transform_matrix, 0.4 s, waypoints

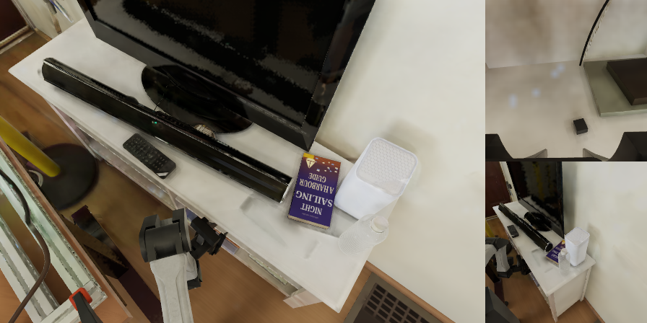R 334 218 -246, 93 -9 -35, -11 -99 -3, 42. Camera 145 20 777, 38 25 -89, 58 -81 2
matrix: 0.342 -0.111 0.933 0.334 -0.065 -0.993 -0.094 0.218 0.938 -0.028 -0.347 -0.246; gripper: 0.042

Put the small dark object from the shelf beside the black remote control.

matrix: 0.330 -0.246 0.911 0.351 -0.075 -0.969 -0.234 0.198 0.941 0.009 -0.339 -0.274
